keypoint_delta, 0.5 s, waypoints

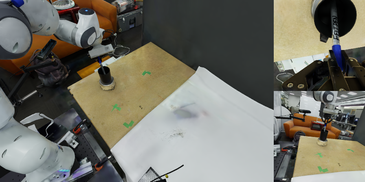R -255 634 708, -8 99 15, -88 0 -47, 16. Camera 848, 0 82 58, 100 0 0

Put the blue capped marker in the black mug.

R501501499520499513478499490
